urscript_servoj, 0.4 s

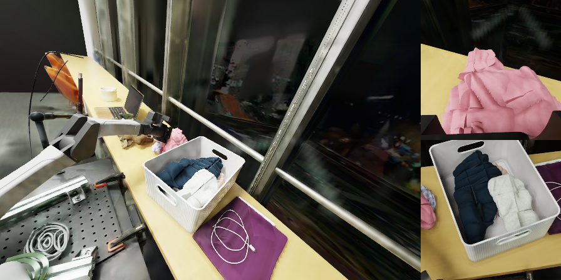R joints 30 157 139 -11 0 0, 614 351 56, 76 44 -49, 50 -86 1, 44. Camera 300 -398 566, 59 65 -49, 80 -56 21
servoj([0.5184, 2.7479, 2.4245, -0.1848, -0.0060, -0.0057])
rq_move(103)

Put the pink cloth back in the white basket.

servoj([0.5138, 2.5757, 2.3972, -0.2737, -0.0088, -0.0073])
rq_move(255)
